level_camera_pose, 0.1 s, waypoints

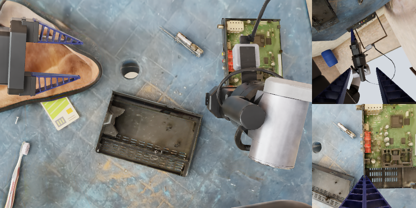R 142 960 207, -13 91 39, 99 12 4, 3. L -132 788 231, 94 33 5, 12 -49 86, 56. Camera 1051, 0 98 20, 100 0 0
R536740302487591539599512504003 L467697308594533505512451586056

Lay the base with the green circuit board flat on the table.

R541750304495593536600504502000 L467697308594533505512451587057
